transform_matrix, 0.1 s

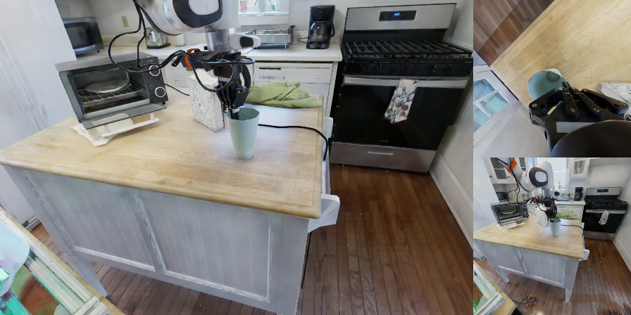R 563 -202 110, -5 -12 -99, 34 93 -13, 4. Camera 25 -564 383, 70 47 -53, 53 -85 -5
matrix: -0.939 0.342 -0.046 0.563 0.345 0.931 -0.118 -0.202 0.003 -0.127 -0.992 0.110; gripper: 0.004

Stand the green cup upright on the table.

matrix: -0.939 0.341 -0.045 0.564 0.344 0.931 -0.117 -0.202 0.002 -0.126 -0.992 0.111; gripper: 0.000
